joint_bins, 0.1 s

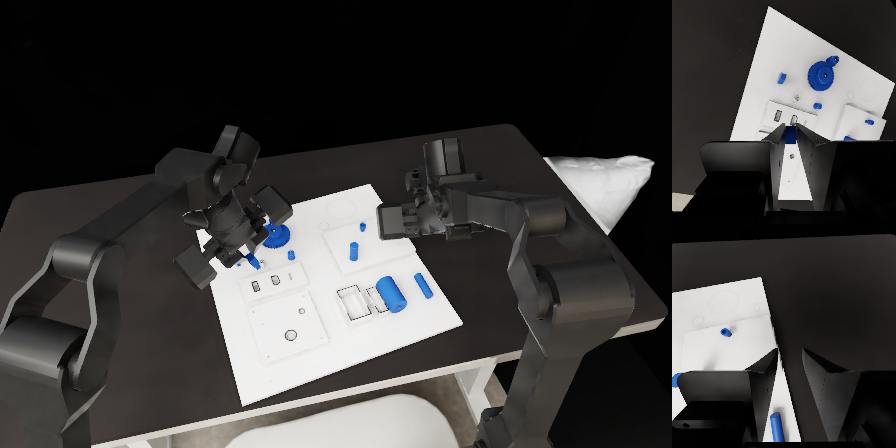R joints -6 99 60 -13 0 0, 434 -298 74, 61 -7 -79, -11 -99 0, 28. L joints -30 117 101 -56 -1 -57, 405 23 108, 27 -14 -95, 43 -87 25, 9. Camera -122 -4 708, 67 -16 -72, -23 -97 0

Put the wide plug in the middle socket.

128 128 128 128 128 128 82 120 135 126 138 113 140 0
